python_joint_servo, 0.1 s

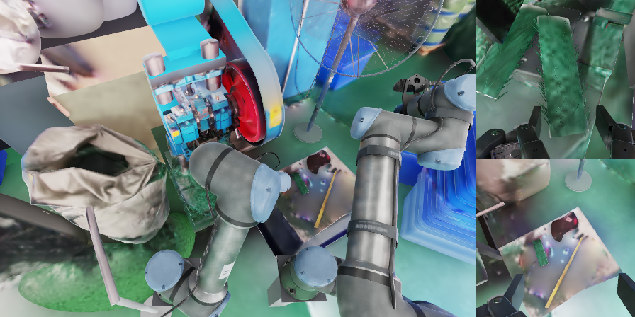R joints -110 -67 -106 -70 99 -18, 373 -463 485, 48 -1 -87, -2 -100 0, 87. L joints -124 -123 -125 -14 132 -79, 438 -18 33, 45 49 -74, 73 -68 0, 55. Camera -158 22 1089, 57 -3 -82, -3 -100 1
right.servo_j([-1.917, -1.163, -1.843, -1.219, 1.732, -0.307])
right.gripper.move(0.087)
left.servo_j([-2.170, -2.147, -2.186, -0.250, 2.296, -1.385])
left.gripper.move(0.055)

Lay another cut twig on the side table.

left.servo_j([-2.152, -2.176, -2.185, -0.210, 2.294, -1.362])
left.gripper.move(0.054)
